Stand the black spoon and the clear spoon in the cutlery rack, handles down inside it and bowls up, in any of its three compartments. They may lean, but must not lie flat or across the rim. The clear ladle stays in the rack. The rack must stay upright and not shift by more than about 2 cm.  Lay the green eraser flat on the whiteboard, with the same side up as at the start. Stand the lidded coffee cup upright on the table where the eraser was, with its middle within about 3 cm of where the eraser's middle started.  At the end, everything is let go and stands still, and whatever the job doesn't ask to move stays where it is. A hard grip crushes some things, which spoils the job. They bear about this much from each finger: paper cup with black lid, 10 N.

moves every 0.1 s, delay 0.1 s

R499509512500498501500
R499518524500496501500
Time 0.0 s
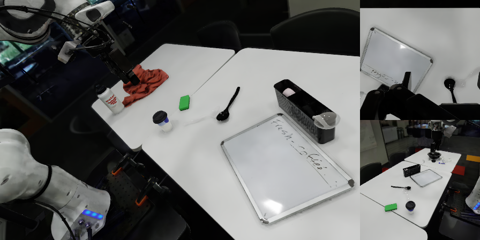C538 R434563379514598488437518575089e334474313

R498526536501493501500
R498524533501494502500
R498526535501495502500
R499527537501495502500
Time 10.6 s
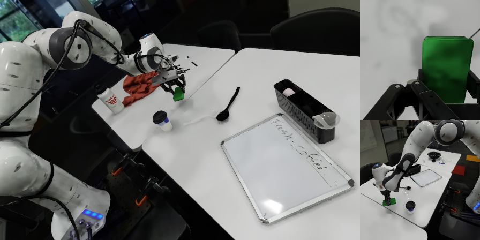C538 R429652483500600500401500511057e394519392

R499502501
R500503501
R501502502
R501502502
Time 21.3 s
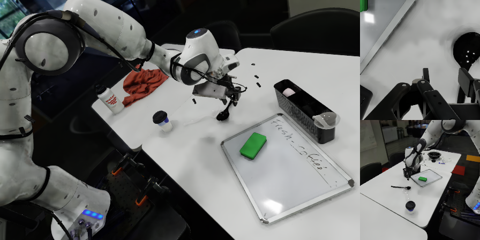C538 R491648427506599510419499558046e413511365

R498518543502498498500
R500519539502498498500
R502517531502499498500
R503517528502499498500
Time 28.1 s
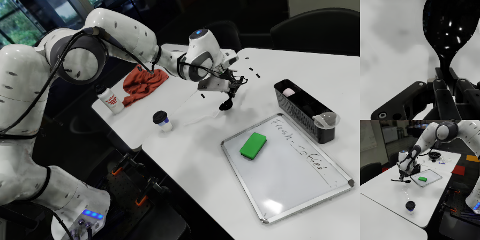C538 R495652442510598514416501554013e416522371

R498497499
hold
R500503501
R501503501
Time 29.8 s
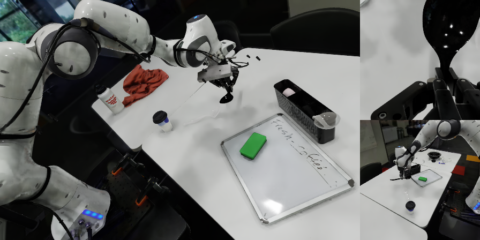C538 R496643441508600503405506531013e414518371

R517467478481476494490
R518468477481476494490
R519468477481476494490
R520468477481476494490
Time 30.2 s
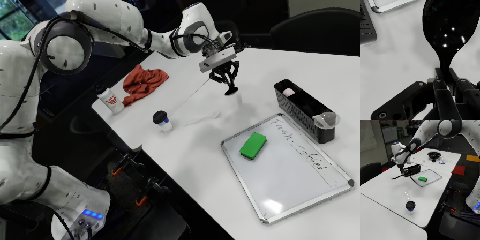C538 R500634435513598488401513502013e411515372

R521468477481476494490
R522468477482476494490
R522468477482476495490
R522469476482476495490
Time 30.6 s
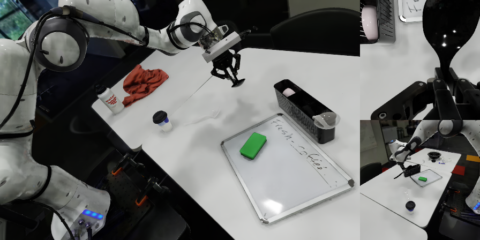C538 R505626430521595477404515475013e410513373

R523469476481476494490
R523469476481476494490
R522469476481476494490
R522470476482476494490
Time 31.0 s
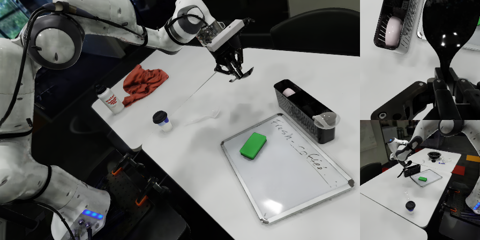C538 R510620425529590469412512454013e409512373

R522470475482476494490
R521471475482476495490
R521472476482476495490
R521474477483475495490
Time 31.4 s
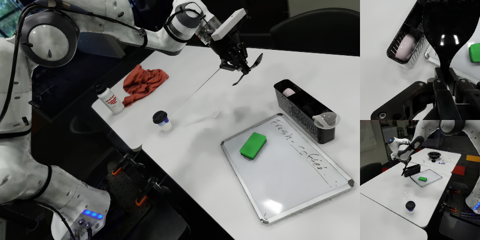C538 R518613418541582461428504431013e408510372

R522475479484475494490
R515482484489481495490
R513484486490483496490
R512485488490483497490
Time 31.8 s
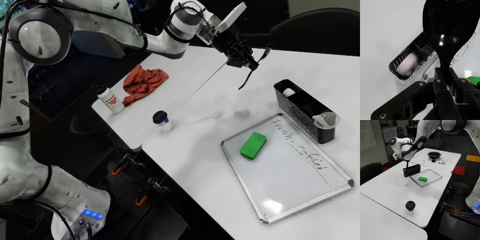C538 R523609414551576460442496419013e407508371

R513484489490483496490
R509487491493488497490
R508489492495489497490
R507490494495490497490
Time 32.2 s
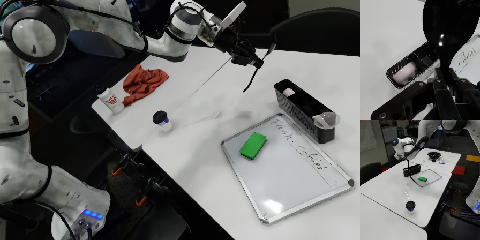C538 R527606410557572460453488412013e407506370

R508490494495490497490
R508491494495490497490
R508491495496490497490
R507491495496490497490
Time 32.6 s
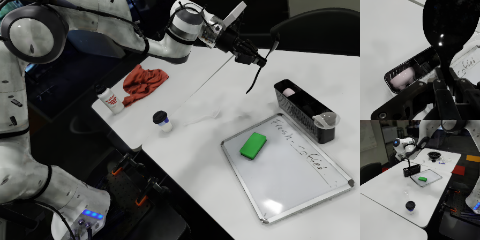C538 R530605409560569461459485410013e407506370

R505492495497492498490
R502493496498494498490
R501494498499496498490
R500494499500496498490
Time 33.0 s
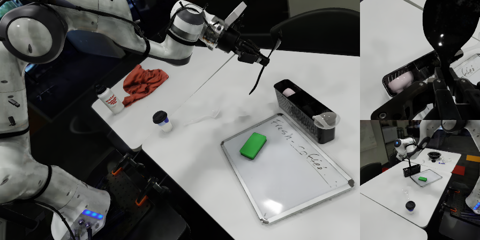C538 R532604408563568462464482409013e407506369

R499494499500497498490
R499495499501497498490
R499495499501497498490
R499495499
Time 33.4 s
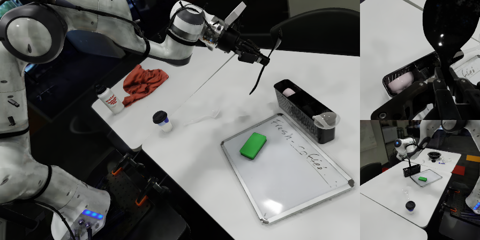C538 R532604408564567463466481408013e407505369

R498496498
R498498499
hold
hold
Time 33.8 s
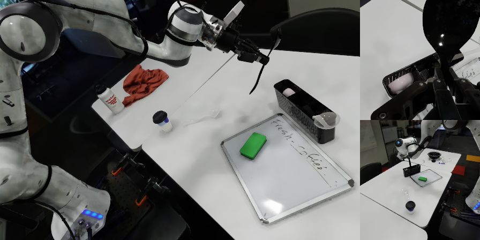C538 R531603408565567464467482407013e406504368

hold
R501501502
R502500502
R502500501
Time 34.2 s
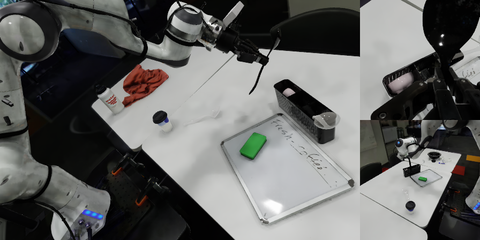C538 R531603408565567464467483407013e406504368

R502500501
R502500501
R502500501
R516499495498500497490
R530498488497500493490
R538499486496501491490
R544501485496501490490
R548503487496500489490
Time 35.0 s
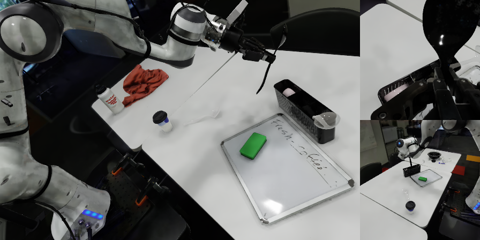C538 R537601403569562462465482408013e407505369

R546503490496500489490
R548504489496500488490
R550505488496500488490
R547506490497499489490
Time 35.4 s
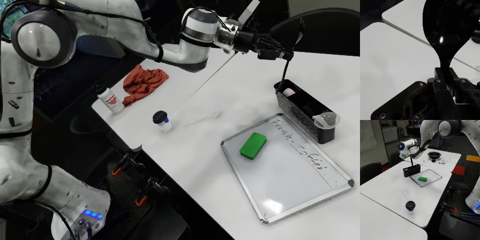C538 R550600397575551458462481409013e412513370

R543514492497499490490
R538522493498499492490
R528532497499499494490
R519538499500499497490
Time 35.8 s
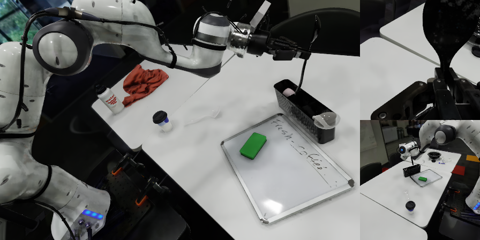C538 R559604394579543457461482410013e415522372

R512544500
R508546500
R506546498
R505544496
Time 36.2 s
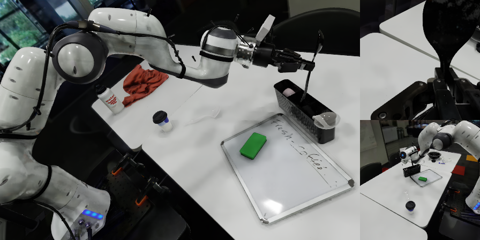C538 R560616394579543457461481410013e418531373

R505539496
R506527497
R506522498
R506518498
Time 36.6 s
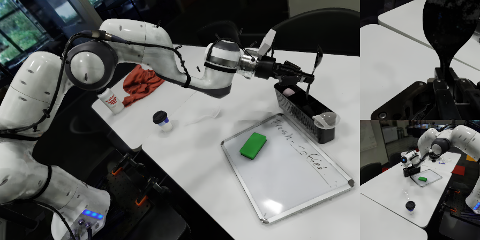C538 R559625393579543457461481410013e419536374

R505518498
R505518497
R505517497
R505516497
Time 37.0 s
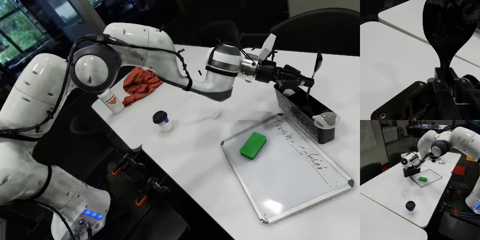C538 R559629393580542457461481410013e419539374

R505516497
R505515497
R505514497
R505511497
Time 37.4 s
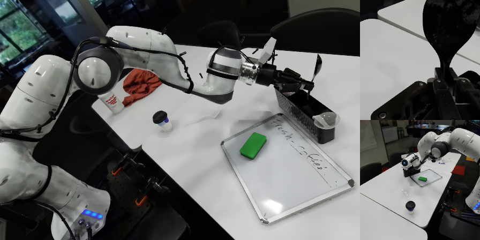C538 R558632392580542457461481410013e420541374

R505508498
R505506498
R505506498
R505506498
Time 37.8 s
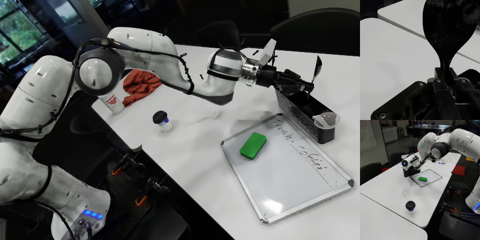C538 R559632392580542457461482410013e420542374

R505506498
R504505498
R502503500
hold
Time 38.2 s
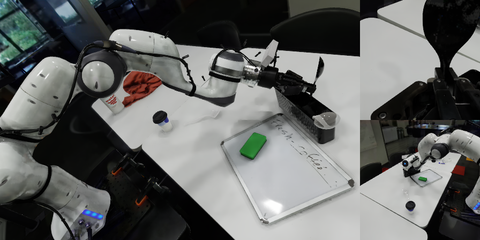C538 R560634391580542457461482410013e420543373

R499500502
R499499502
hold
hold
